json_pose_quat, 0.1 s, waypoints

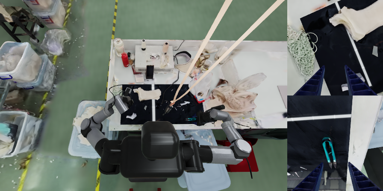R 242 -421 40, 3 26 -96, -100 5 -1, 52. L 404 165 150, 42 -12 -90, -36 -93 -5, 43. Camera 65 49 1215, 34 -2 -94, -1 -100 1
{"right": {"position": [0.242, -0.421, 0.040], "rotation": [0.102, -0.683, 0.718, 0.087], "gripper": 0.052}, "left": {"position": [0.404, 0.165, 0.150], "rotation": [0.019, 0.957, -0.185, 0.224], "gripper": 0.043}}

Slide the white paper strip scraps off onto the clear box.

{"right": {"position": [0.301, -0.408, 0.043], "rotation": [0.093, -0.696, 0.708, 0.078]}, "left": {"position": [0.394, 0.116, 0.109], "rotation": [0.010, 0.967, -0.206, 0.152], "gripper": 0.042}}
